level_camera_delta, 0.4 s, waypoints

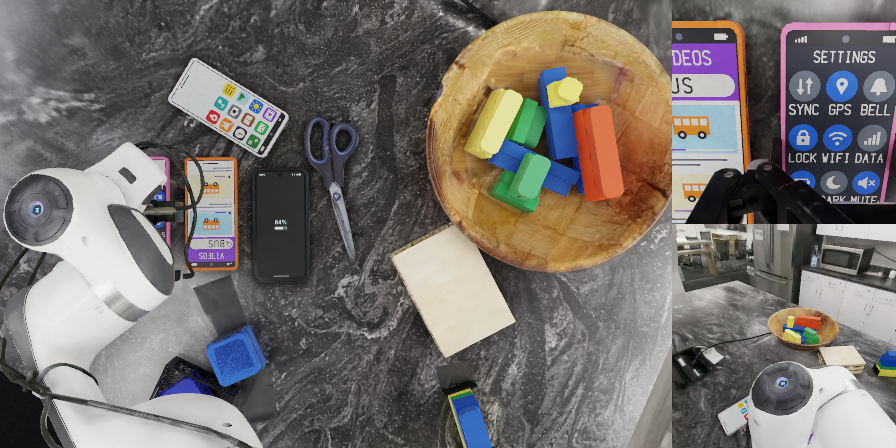R -279 960 7, 0 100 -1, -100 0 0, 76. Camera 972, 0 100 -1, 100 0 0

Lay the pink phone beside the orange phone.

R501502498500500500460
